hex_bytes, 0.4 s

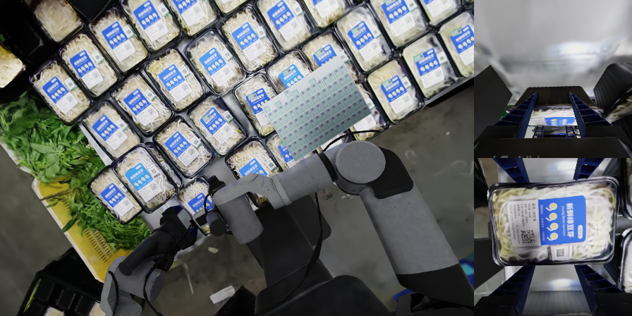R -57 786 -215, -25 95 -18, -57 0 82, 72. L -158 786 -288, 24 95 17, -57 0 82, 70. Camera 828, 0 99 -12, 100 0 0

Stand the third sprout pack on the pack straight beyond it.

81A8058128008008004E57E680380B80080080053E
